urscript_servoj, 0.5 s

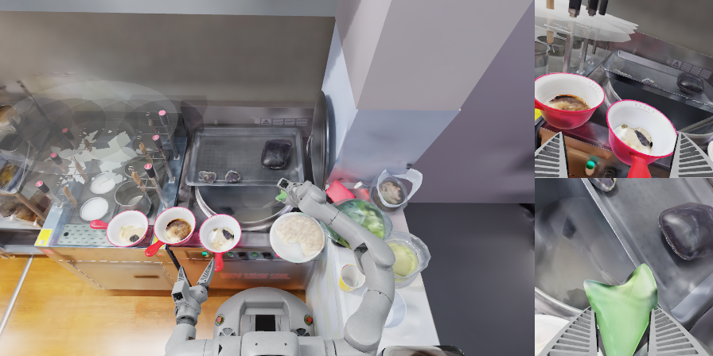R joints -4 -34 -63 -96 22 -76 29, 694 -98 169, 51 16 -84, 77 -51 37, 60. L joints 142 -18 -10 -168 -17 31 -11, 351 266 203, 93 1 -38, 13 -95 29, 119. Camera -94 25 1429, 57 -2 -82, -1 -100 2
servoj([-0.0668, -0.5989, -1.1022, -1.6797, 0.3876, -1.3300, 0.5084]) # right
rq_move(128) # right
servoj([2.4779, -0.3076, -0.1723, -2.9287, -0.2885, 0.5413, -0.1878]) # left
rq_move(3) # left

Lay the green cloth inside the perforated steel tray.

servoj([-0.1223, -0.5223, -1.0122, -1.6450, 0.4774, -1.3554, 0.3021]) # right
rq_move(137) # right
